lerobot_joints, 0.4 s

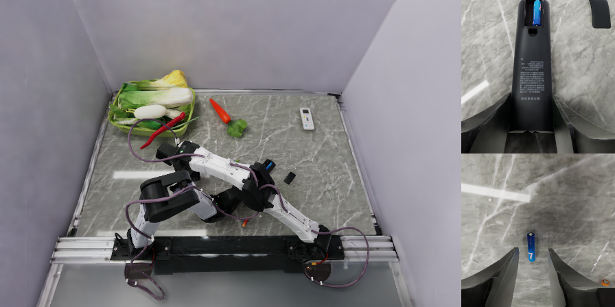R joints 63 149 142 -72 16 50, 257 155 39, 33 5 -94, 20 -98 1, 37. L joints -67 116 42 50 -26 -10, 240 -88 18, 73 -59 -34, -63 -78 0, 47. Camera -181 20 953, 52 -3 -85, -1 -100 2
{"right_j1.pos": 62.7, "right_j2.pos": 149.3, "right_j3.pos": 141.9, "right_j4.pos": -71.6, "right_j5.pos": 15.7, "right_j6.pos": 49.9, "right_grip.pos": 41, "left_j1.pos": -67.3, "left_j2.pos": 115.5, "left_j3.pos": 42.3, "left_j4.pos": 50.3, "left_j5.pos": -26.5, "left_j6.pos": -10.1, "left_grip.pos": 53}

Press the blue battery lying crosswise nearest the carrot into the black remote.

{"right_j1.pos": 62.6, "right_j2.pos": 148.8, "right_j3.pos": 140.3, "right_j4.pos": -69.6, "right_j5.pos": 15.7, "right_j6.pos": 49.5, "right_grip.pos": 42, "left_j1.pos": -67.3, "left_j2.pos": 115.5, "left_j3.pos": 42.3, "left_j4.pos": 50.3, "left_j5.pos": -26.5, "left_j6.pos": -10.1, "left_grip.pos": 2}
